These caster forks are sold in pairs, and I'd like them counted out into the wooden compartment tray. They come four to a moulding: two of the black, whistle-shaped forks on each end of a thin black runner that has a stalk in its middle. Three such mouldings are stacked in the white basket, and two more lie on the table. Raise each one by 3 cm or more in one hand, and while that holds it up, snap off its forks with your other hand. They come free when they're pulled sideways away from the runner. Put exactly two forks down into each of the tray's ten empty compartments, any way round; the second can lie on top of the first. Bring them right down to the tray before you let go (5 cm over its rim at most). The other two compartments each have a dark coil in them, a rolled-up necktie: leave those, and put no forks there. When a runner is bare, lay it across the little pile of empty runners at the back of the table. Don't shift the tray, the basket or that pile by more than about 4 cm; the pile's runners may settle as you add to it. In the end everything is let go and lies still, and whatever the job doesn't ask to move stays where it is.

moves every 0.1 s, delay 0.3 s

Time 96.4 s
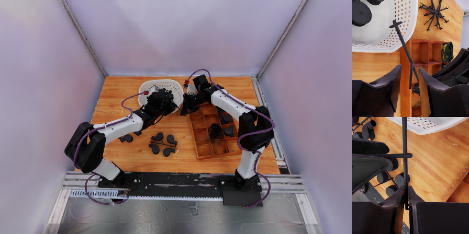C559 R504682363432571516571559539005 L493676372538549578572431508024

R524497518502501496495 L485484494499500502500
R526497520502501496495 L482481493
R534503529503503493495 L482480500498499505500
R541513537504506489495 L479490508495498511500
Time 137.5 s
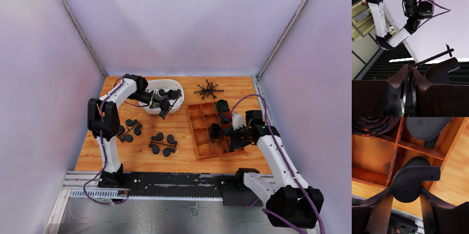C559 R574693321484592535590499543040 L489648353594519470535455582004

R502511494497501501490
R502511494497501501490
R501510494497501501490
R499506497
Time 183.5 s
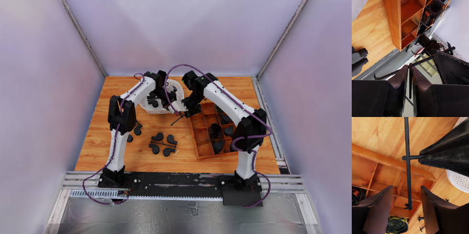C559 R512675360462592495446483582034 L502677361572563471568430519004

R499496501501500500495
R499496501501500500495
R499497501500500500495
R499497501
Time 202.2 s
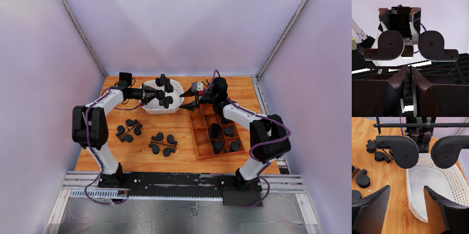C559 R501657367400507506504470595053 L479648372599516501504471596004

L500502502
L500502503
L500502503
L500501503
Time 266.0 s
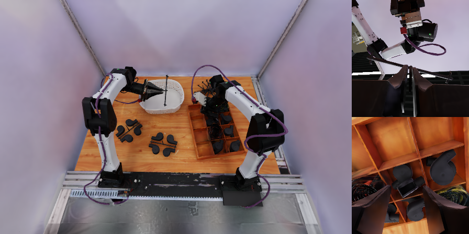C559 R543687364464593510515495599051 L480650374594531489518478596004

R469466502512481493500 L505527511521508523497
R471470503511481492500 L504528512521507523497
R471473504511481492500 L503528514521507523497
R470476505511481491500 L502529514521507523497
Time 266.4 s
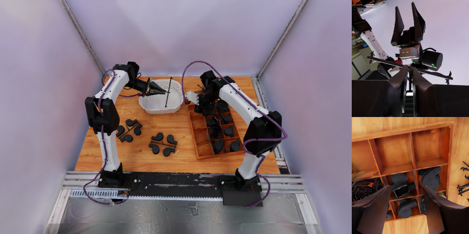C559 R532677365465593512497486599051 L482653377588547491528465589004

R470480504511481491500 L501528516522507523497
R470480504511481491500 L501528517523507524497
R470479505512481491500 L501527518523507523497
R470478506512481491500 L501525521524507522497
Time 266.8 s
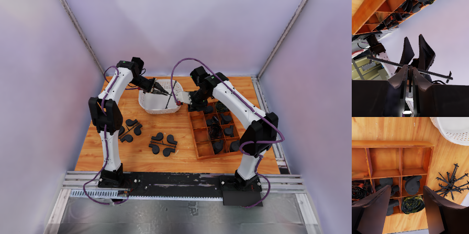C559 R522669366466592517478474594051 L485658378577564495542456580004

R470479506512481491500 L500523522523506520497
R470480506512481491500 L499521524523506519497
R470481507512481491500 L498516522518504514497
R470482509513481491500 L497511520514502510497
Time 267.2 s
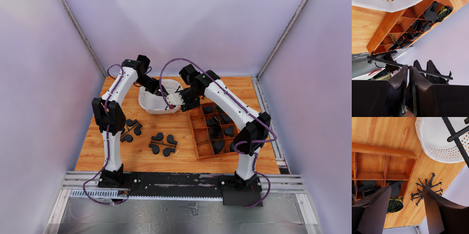C559 R511663368467592521459465584051 L486663379564577502556453568004

R471485514513480491500 L497506518510501506497
R472490519513480491500 L497504516508500504497
R483500523509486492500 L498503515507500503497
R494509523505491493500 L498503515507500503497
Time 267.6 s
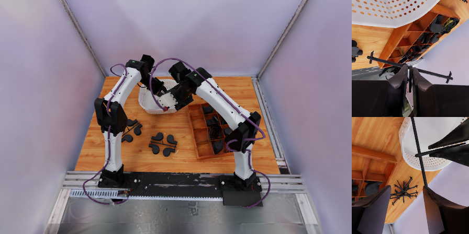C559 R501657371467591526442458570051 L487667381555583508564452560004

R502514520502496494500 L499503513506500502497
R504511517502498496500 L499503509504500502497
R506505515502500498500 L500502504
R506502513503500499500
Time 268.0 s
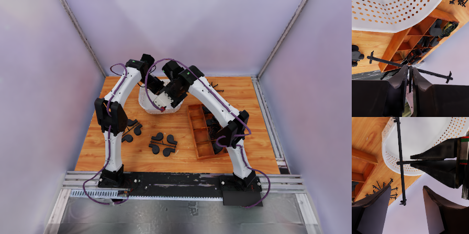C559 R494658378467590528431457557051 L486667383553584511565451558004

R504502511503500499500
R503505510
R503506510
R503506510
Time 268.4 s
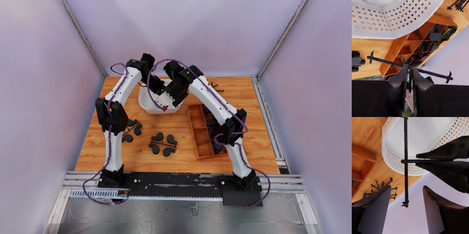C559 R496661381469591527429458557051 L486668385552584513566451557004

R503503510
R502502509
R501500506
R499494505503500501500
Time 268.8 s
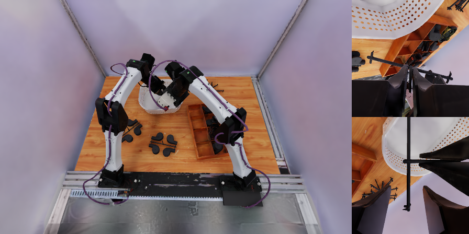C559 R497663383470591527428459556051 L486668385552584514566451557004

R498493504503500502500
R499493503
R499493503
R500493502
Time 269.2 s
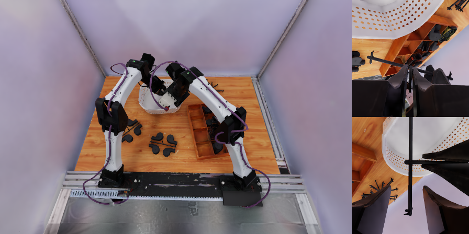C559 R498665384470592527428460556051 L486668385552584514566451557004

R500493501
R500494500
R500494500
R501495499
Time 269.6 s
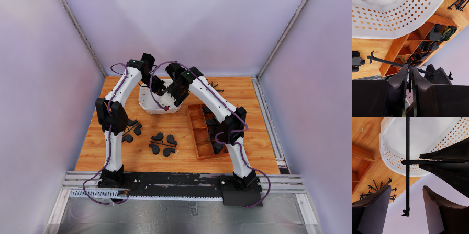C559 R497665385469591528428459556051 L486668385552584513566451557004

R501495499
R501495499
R501495499
R501496499
R501497499
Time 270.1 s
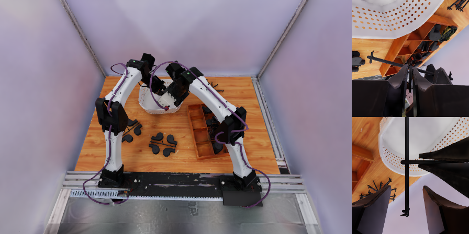C559 R497665385469591528428458556051 L486668385552584513566451557004

hold
hold
R500503500
R500503500
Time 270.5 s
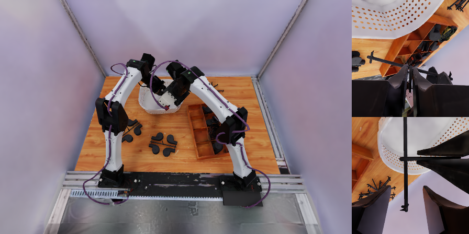C559 R497663385468590529429457555051 L486668385552584513566451557004

R500502500
hold
hold
hold
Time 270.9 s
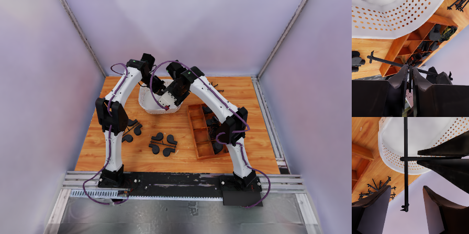C559 R498664385469590529429457555050 L486668385552584513566451557004

R499501501500500499460
R499501501500500499460
R500501501500501500460
R500501501500501499487
R498501501500500500494
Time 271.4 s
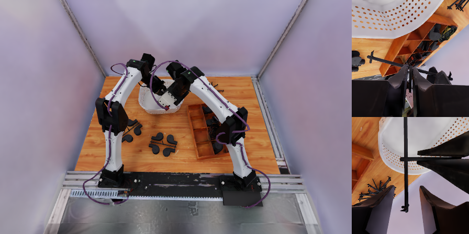C559 R498664385469590529429457555026 L486668385552584513566451557004

R498501501500500500494
R498502501500500500495
R498502501
R498503501 L498502500
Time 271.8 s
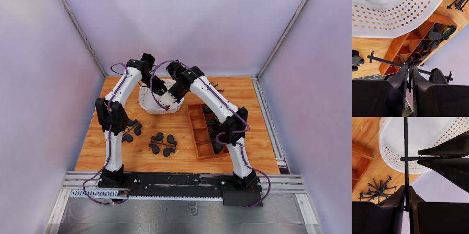C559 R498663385469590529428458556006 L486668385553584513565450557004

R498503501 L499502500501501501521
R498503501 L498502501501501501521
R498503501 L498502501501501501518
R498504500 L498502501
R499505500 L499502501
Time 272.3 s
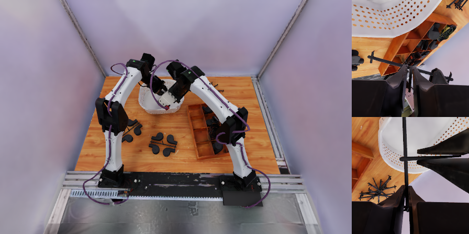C559 R498663385469590530429457556006 L486667385553584513565450557014

R500504500 L499502501
R500503500
R513500498499503501495 L489495503501501501500
R525498495498506503495 L479488505503502501500
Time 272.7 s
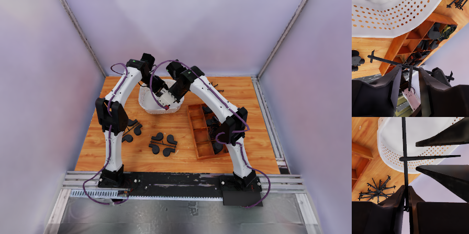C559 R498663385469590530429457556005 L486668385553584513566450556024

R534501499495513507495 L476489496508506502500
R540491505496519512495 L474496488513510503500
R536481513498523517495 L478503477516513504516
R532483513498524519495 L485496475522515503516
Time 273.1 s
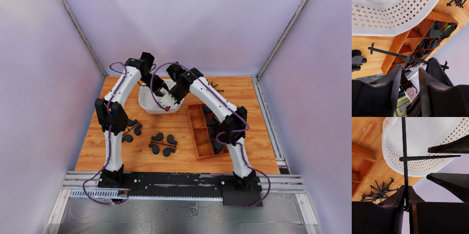C559 R500669384471592527429461558005 L485665385552584514567449553024

R528490511497524519495 L490490480528516502511
R526495510495524519495 L493492483530517502500
R525495511495524518495 L494498483529517502500
R525492513496524519495 L496502483528517503500
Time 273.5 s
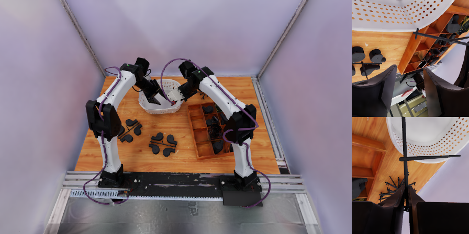C559 R512670389469590529447458574005 L477669376550586514575449542039

R524493513496525519495 L497504483527517503500
R524496512495525519495 L498502483528517503500
R523495513495525518495 L498502483528517502500
R523496513495524518495 L498502482528517502500
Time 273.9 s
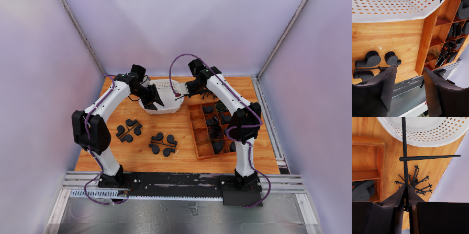C559 R521674394464588532472457586005 L474670366550583523582445518039

R523499513495524518495 L498502482528517502500
R523504513494524518495 L498503483528517502500
R523508514493524518495 L499503483527517502500
R522509515493524518495 L499504483527517503500
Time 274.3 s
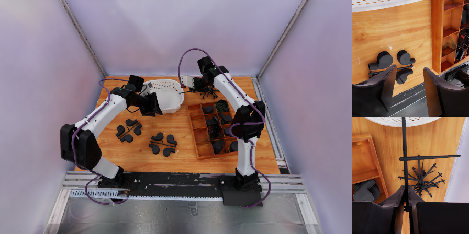C559 R530675399461584538500459591005 L472673357552580531585447493039

R522514516492524518495 L500504482527517503500
R522519515491524518495 L499505481527517503500
R522521515491524518495 L499505481527516502500
R522519515491524518495 L499505481526516502500
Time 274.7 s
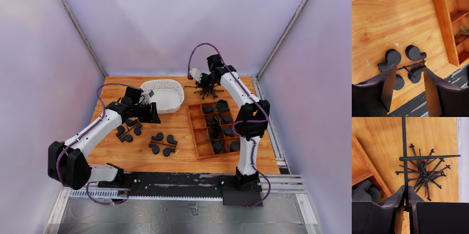C559 R538676404460580544528465589005 L471675347555574538583454468039

R522519516492524518495 L500505481526516502500
R522520516492524518495 L500504481526516502500
R522521517492525517495 L500505481525516503500
R521520517493523517495 L499505482524515503500
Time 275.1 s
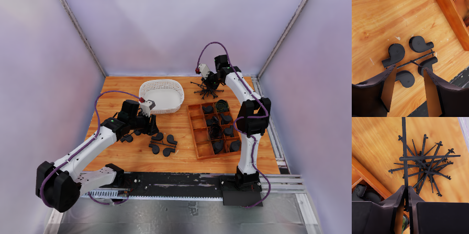C559 R546681409460578548553476582005 L469679338560568543577466446039

R514514513495518514495 L500503490519511502500
R508513511498512511495 L501503494515508501500
R503510508500508508495 L501502498512505500500
R500511507501505507495 L502503497510504500500
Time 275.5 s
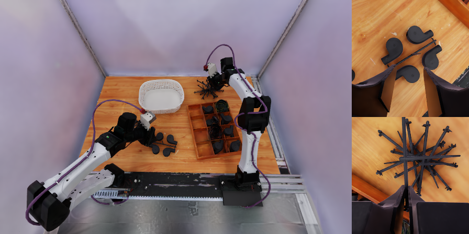C559 R554690413462577551573491568005 L468681329565561545567482428039

R501516503500504505495 L502503498509504499500
R502518501499503505495 L502501500508503499500
R503517501498503504495 L502502501507502499500
R504514501499503504495 L503502500506502499500
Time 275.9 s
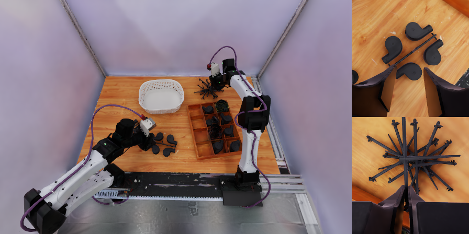C559 R556692416462575554579495561005 L468682326567558547562491422039

R504512501499502504495 L503502500506502499500
R504512500499502504495 L503501500506502499500
R503511500499502503495 L503501501505502499500
R502510499499501503495 L503501502504501498500
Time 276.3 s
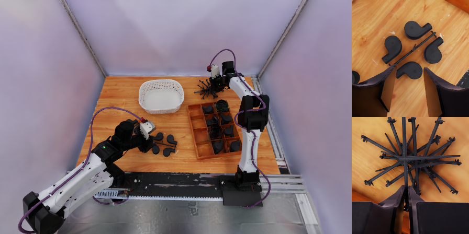C559 R556697416463575554580497559005 L467682324568557547560495420039

R501508498 L503502503503500498500
R502506498 L503502503
R502505497 L503501504502500498500
R501505497 L503500504502500498500
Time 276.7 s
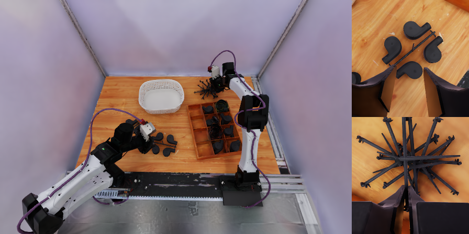C559 R557698417463575555581498558005 L467682324568555547558497419039

R502505497 L503500504
R501502499 L503499503
L502499502
hold
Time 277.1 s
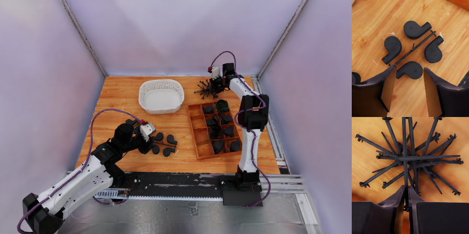C559 R557700417462575554581499558005 L467683324569555548558498419039

hold
hold
L500501498
L500501498
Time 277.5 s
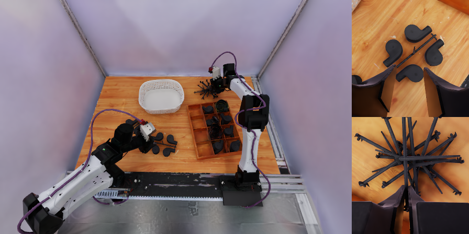C559 R557700417461574554581500558005 L468682325569553549558499419039

L500501498
L500502498
L500502499
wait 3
R500505500 L513504505501499499494
R500510500 L525509511501498499494
R500510500500500500515 L532518517502497498500
R500507500500500500515 L532523523503493497500
R500503501501500500514 L526517526506491495500
L519515524508492493500
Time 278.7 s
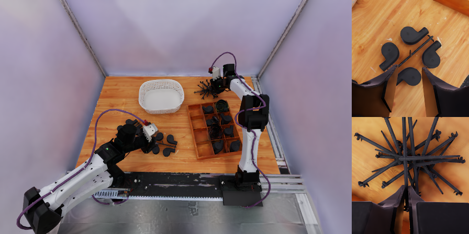C559 R557701416461574554581501558006 L472685324570554546556498417034

L516514522509493491500
R500499502 L510519519508494492500
R500483501 L508509515506495493500
R500469500 L509493515507496492500
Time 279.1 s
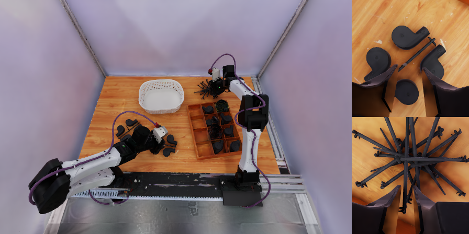C559 R557703416461575554581501558019 L478698327567558545557498418034

R500469500 L507487513506496493500
R505458494 L505488510504496495500
R510453486 L503492508503496497500
R513448480 L501495506502496498500
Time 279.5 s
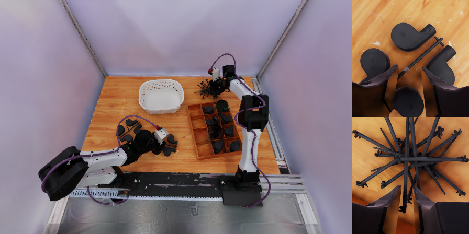C559 R557701416461575554581501558019 L480704329568555548558499419034

R512447484 L501495506501497498500
R512448483504500500500 L501497504
R510457482503499499500 L500499502
R510467479
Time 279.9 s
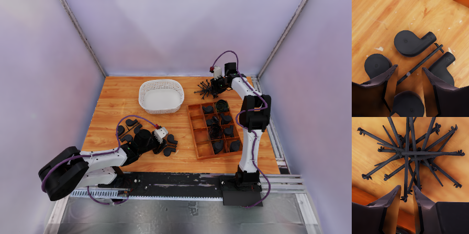C559 R559696414461576552582502557019 L481702330569552551560499420034

R510472479
R509474481
R508474483
R506474485502498500500
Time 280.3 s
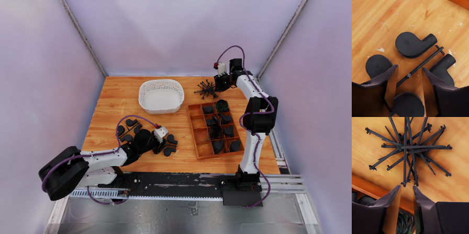C559 R562688411462575554583501556019 L481702331569551552561499420034

R506474485502498500500
R506474486502498500500
R506475486502498499500
R504476488502497499500
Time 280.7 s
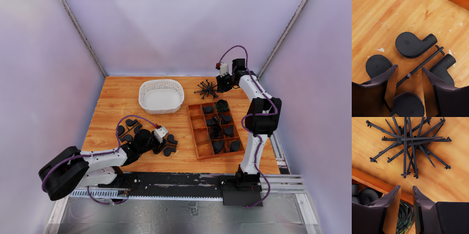C559 R564686408462575554583502556019 L481702331569551552561499421034

R502478489502497499500
R501480491502498499500
R501480492503498499500
R502480492503498499500
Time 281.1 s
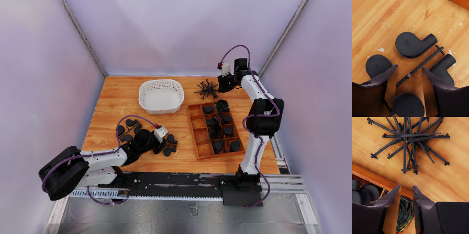C559 R565685407462575554583502556019 L481702331569551552561499421034

R502479493503498499500
R501480495503498499500
R501486497
R501495499
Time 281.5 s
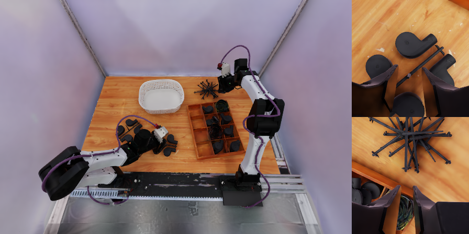C559 R565684406462576553582502557019 L481702331569551552561499421034

R500501500
R500503501
R500502502
R500501503
